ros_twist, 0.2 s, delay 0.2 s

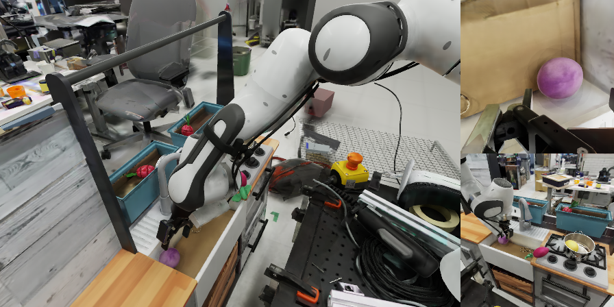R 659 101 -2, 12 35 -93, 12 92 36, 83. Camera 282 445 695, 39 -70 -60, -87 -49 0

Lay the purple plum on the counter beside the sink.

twist: {linear: {x: -0.001, y: 0.003, z: 0.002}, angular: {x: 0.00, y: 0.00, z: 0.00}}
gripper: {position: 0.082}
